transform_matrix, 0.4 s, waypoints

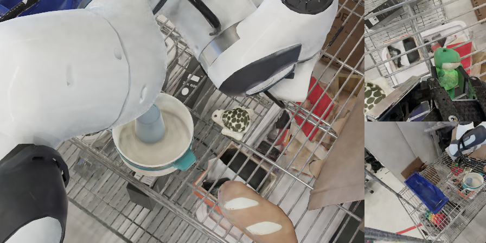R 802 -71 18, 19 7 -98, 94 -30 16, 32. Camera 323 -244 912, 32 26 -91, 62 -78 0
matrix: 0.286 0.939 0.191 0.802 0.950 -0.304 0.068 -0.071 0.122 0.161 -0.979 0.018; gripper: 0.032

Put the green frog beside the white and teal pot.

matrix: 0.286 0.940 0.188 0.778 0.950 -0.303 0.069 -0.043 0.122 0.159 -0.980 0.059; gripper: 0.000
